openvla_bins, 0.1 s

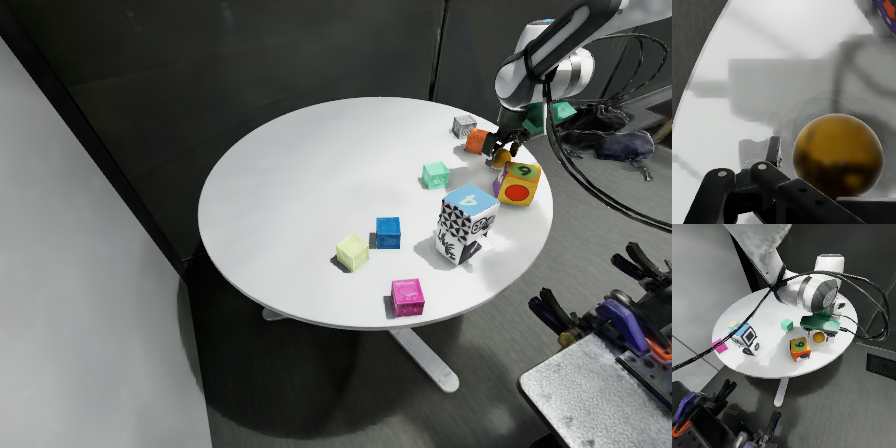R 468 -181 926, 8 70 70, -89 37 -26, 82. Camera 602, -8 -69 -71

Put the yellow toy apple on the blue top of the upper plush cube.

128 129 128 128 128 128 122
